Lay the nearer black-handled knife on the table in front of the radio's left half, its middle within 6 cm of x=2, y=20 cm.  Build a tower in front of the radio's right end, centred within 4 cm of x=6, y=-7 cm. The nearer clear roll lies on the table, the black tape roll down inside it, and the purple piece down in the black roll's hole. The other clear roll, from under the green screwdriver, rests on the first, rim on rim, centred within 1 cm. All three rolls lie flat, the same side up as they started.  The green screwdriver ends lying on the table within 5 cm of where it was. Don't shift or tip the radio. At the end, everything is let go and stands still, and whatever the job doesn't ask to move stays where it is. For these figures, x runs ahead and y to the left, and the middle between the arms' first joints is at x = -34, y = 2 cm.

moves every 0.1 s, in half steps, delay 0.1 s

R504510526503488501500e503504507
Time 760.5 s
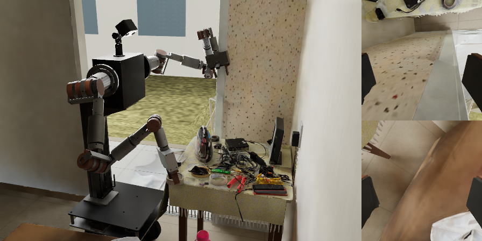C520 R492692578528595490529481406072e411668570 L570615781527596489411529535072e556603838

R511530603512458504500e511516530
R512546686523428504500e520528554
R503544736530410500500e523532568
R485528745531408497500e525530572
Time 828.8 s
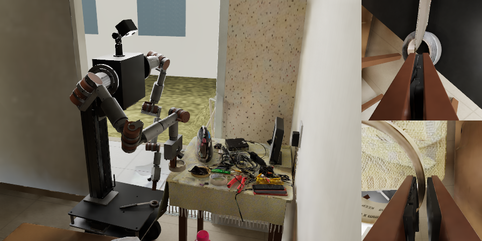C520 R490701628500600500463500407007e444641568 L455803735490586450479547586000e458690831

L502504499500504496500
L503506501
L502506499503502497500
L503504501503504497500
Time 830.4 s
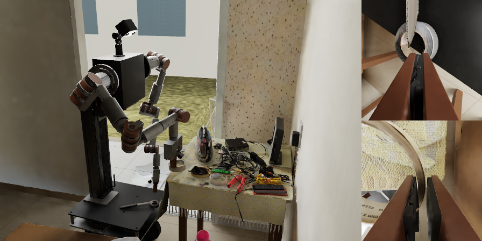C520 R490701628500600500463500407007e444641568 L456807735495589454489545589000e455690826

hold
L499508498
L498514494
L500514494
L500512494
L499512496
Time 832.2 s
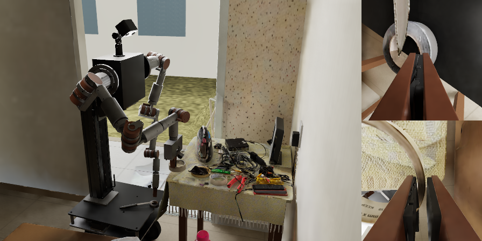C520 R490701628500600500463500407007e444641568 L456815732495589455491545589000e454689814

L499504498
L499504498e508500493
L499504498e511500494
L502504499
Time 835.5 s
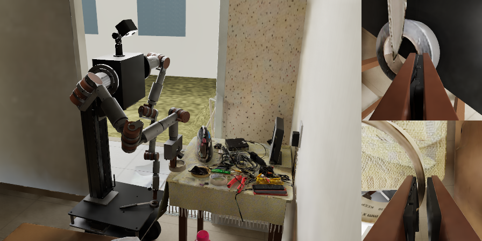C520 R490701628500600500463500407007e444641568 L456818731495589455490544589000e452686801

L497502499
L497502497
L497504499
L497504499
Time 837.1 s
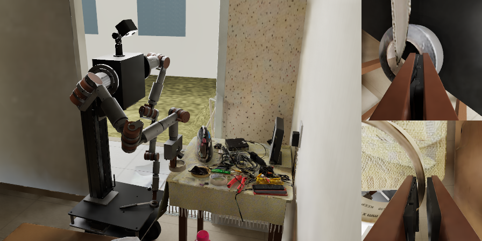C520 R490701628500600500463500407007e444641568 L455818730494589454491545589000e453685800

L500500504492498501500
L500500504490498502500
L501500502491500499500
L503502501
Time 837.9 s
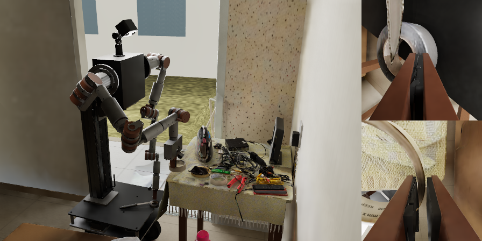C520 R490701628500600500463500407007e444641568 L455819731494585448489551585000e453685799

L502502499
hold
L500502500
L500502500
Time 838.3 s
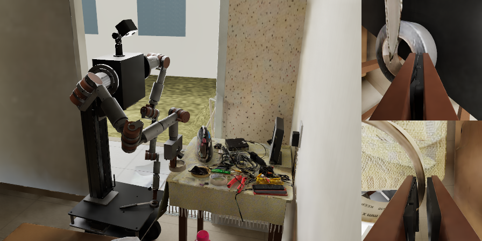C520 R490701628500600500463500407007e444641568 L455819732494585448490551585000e454685799

hold
L500502500
L500500500
hold
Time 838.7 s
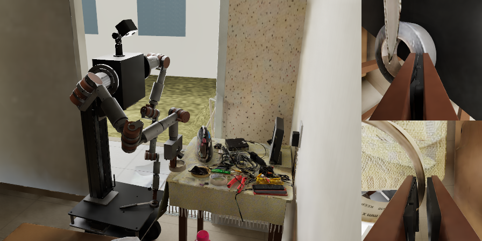C520 R490701628500600500463500407007e444641568 L455820732494585448490551585000e454685798

L499500503
L499498503
hold
Le498502505
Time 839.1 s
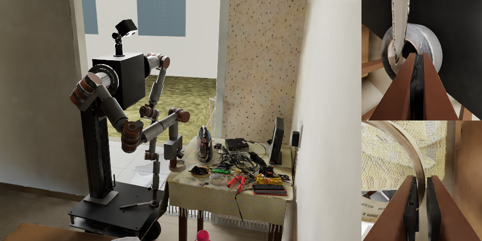C520 R490701628500600500463500407007e444641568 L455819730494585447490552585000e453685800

hold
hold
L500502500
L501504497
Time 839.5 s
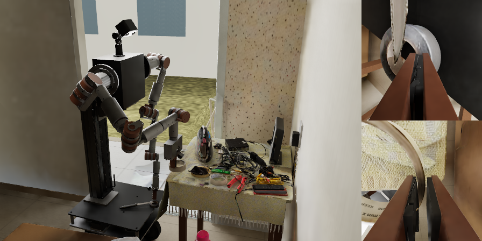C520 R490701628500600500463500407007e444641568 L455819731494585448490552585000e453685800

L501502502
L498500507
L502500510
L496502512
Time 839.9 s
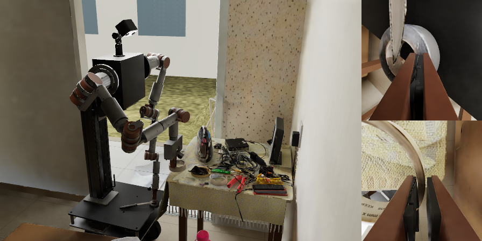C520 R490701628500600500463500407007e444641568 L455819731494585447490552585000e454685800

L496504508
L498504505
L500502506
L500504506
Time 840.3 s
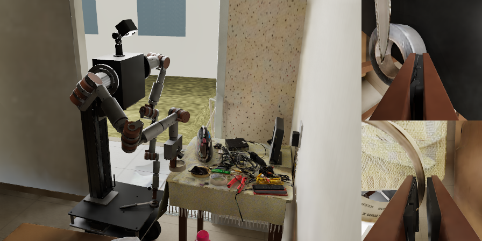C520 R490701628500600500463500407007e444641568 L455820734494585448490552585000e453686801

L498502505
L498502505
L496504506
L500504504
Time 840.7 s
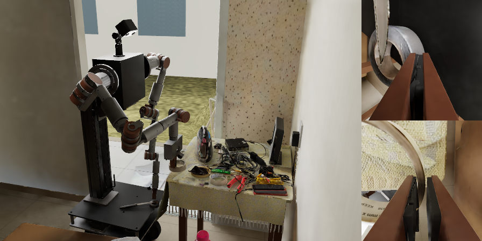C520 R490701628500600500463500407007e444641568 L454820735494585448490552585000e453686801

L501502502
L499502503
L499504503
L499504503
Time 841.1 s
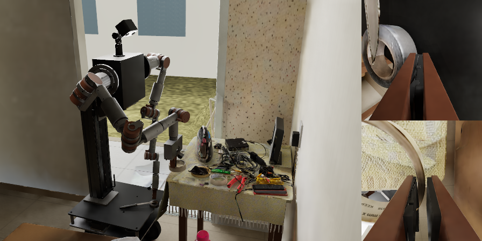C520 R490701628500600500463500407007e444641568 L454821736494585448490551585000e455685800

L501502502e505502502
L498502501e508502499
L496504501
L501504502
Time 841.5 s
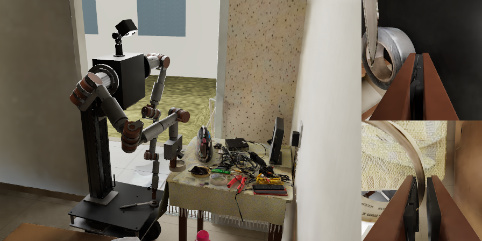C520 R490701628500600500463500407007e444641568 L454822736494585448490551585000e457685798

L501502502
L499504503
L497504503
L498504501
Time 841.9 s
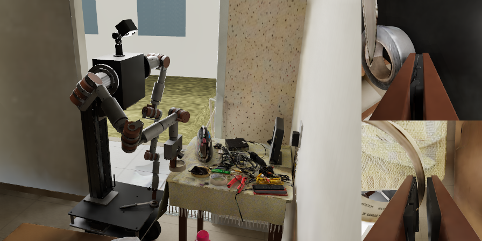C520 R490701628500600500463500407007e444641568 L454822736494585448489552585000e459685797

hold
hold
L500504500
L502506499
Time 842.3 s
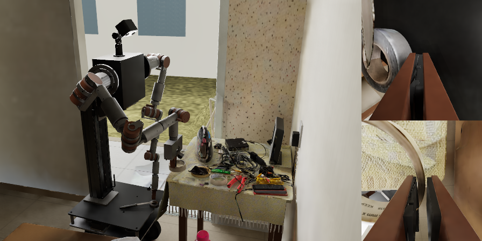C520 R490701628500600500463500407007e444641568 L453822736493585448489551585000e460685797

L500500500
hold
hold
hold
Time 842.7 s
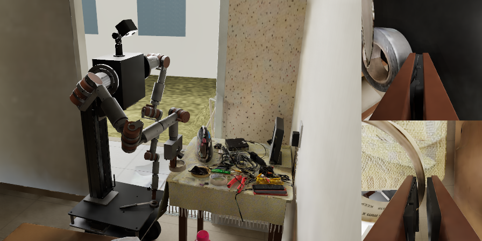C520 R490701628500600500463500407007e444641568 L453822736494585448490552585000e460685797

hold
hold
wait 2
L500482506
L501462515
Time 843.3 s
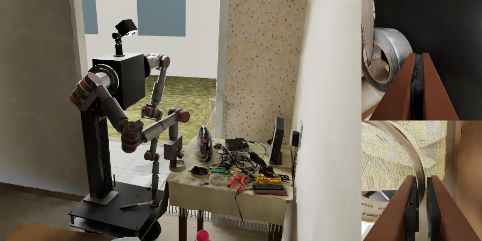C520 R490701628500600500463500407007e444641568 L454821735493585447490552585000e458686800

L502454527e441512629
L492458524
L496478512
L498496505
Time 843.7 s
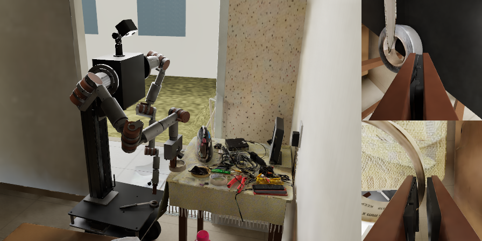C520 R490701628500600500463500407007e444641568 L455814739494585448490552585000e448688822

hold
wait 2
L499498492500500500540
L501498485498500501540
L502498482498500501540
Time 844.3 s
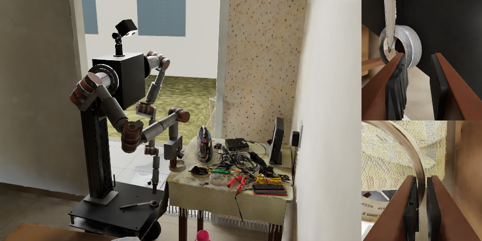C520 R490701628500600500463500407007e444641568 L454813739494585448491552585029e448688823

L504496482500500500532
L504496482498500501519
L502496482
L502498482
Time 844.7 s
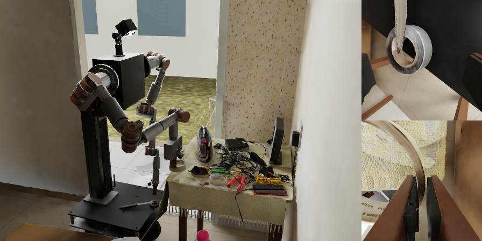C520 R490701628500600500463500407007e444641568 L455813735494584447491553585072e449689820

L501498480
L504496482
L504496482498500501500
L504496482
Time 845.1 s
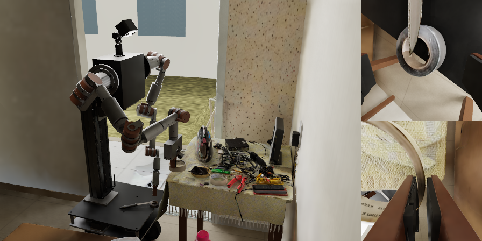C520 R490701628500600500463500407007e444641568 L455812732493584446490553584072e449688818

L502498482
L502498482498500501500
L502496482e515502490
L504496482
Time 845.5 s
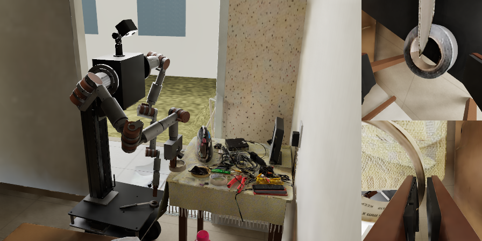C520 R490701628500600500463500407007e444641568 L456811727493583445490554584072e451688814

L501496480497502499500
L502498489
L501500491
L501498487
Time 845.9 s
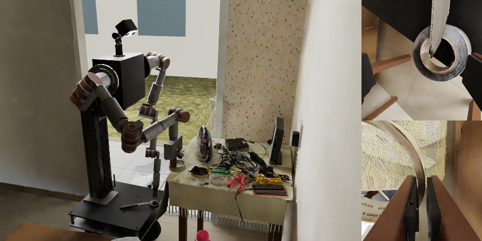C520 R490701628500600500463500407007e444641568 L456811725493583445490555583072e452688812

L502496489
L503498490
L502500489498502501500
L500498489
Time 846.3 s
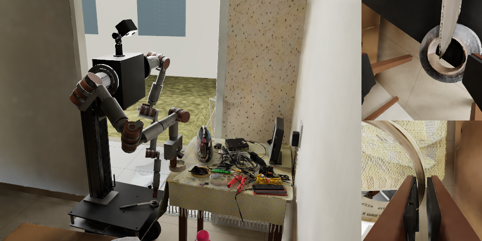C520 R490701628500600500463500407007e444641568 L457810722493583444490555583072e453688810

L502498493
L502500493
L502500493
L502500493
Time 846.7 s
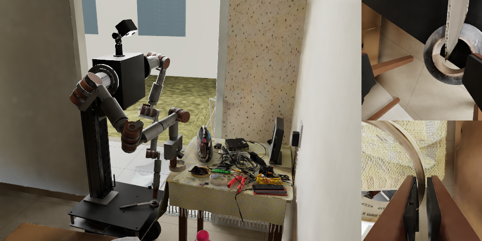C520 R490701628500600500463500407007e444641568 L457810720492582444490555583072e454688808

L502500493
L500500494
L500500496
L501502497
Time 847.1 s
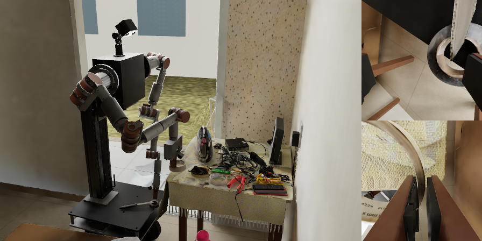C520 R490701628500600500463500407007e444641568 L457810719492582444490555583072e454688806

L499504498
L499504498
L501504497
L501504497
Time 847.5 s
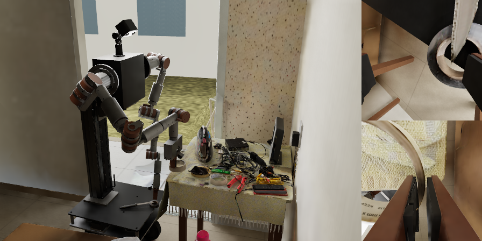C520 R490701628500600500463500407007e444641568 L457811719492582444490555583072e455687805

hold
L499504498
L499504498
L502504499
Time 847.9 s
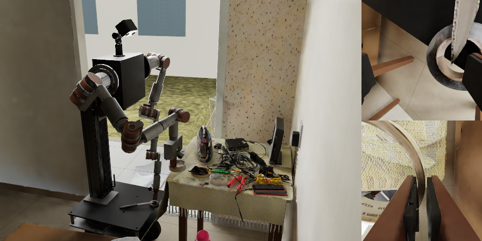C520 R490701628500600500463500407007e444641568 L457812718492582444490555583072e455687802

L500504500
hold
hold
hold
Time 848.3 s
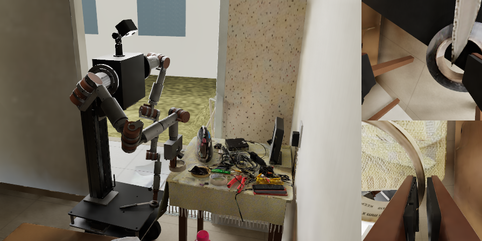C520 R490701628500600500463500407007e444641568 L457812718492582444490555583072e455686800

hold
L501502497
L501504497
hold
L499502498
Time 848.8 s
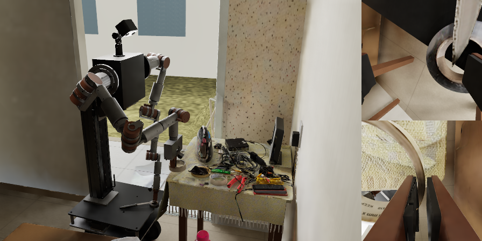C520 R490701628500600500463500407007e444641568 L457813718492582444491555583072e456686799

L499502496
L501502497
hold
L500502500
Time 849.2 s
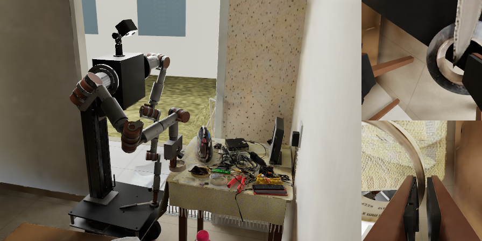C520 R490701628500600500463500407007e444641568 L457813718492582444490555583072e456685797

hold
L500502500
hold
L499502498
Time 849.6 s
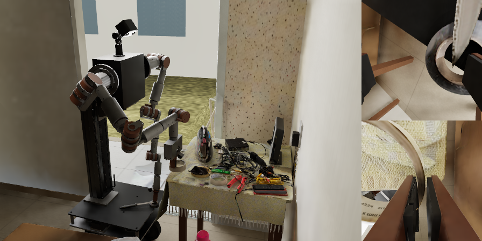C520 R490701628500600500463500407007e444641568 L457814718492582444490555583072e457685796

L499502498
L500504500
hold
hold
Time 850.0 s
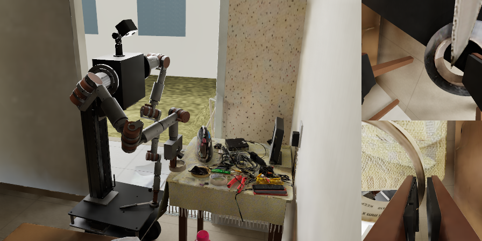C520 R490701628500600500463500407007e444641568 L457814718492582444490555583072e458685795

L500504500
L500504500
hold
L500500500
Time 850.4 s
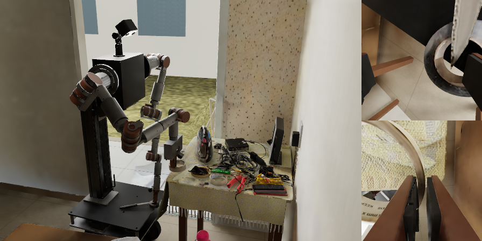C520 R490701628500600500463500407007e444641568 L457814718492582444490555583072e459684794

hold
hold
hold
hold
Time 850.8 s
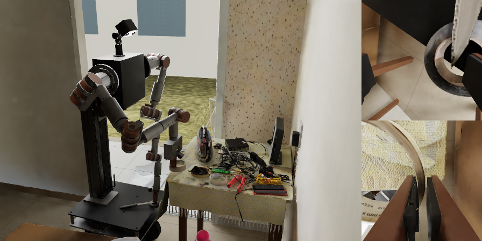C520 R490701628500600500463500407007e444641568 L457814718492582444490555583072e458685795

hold
hold
hold
L497500499
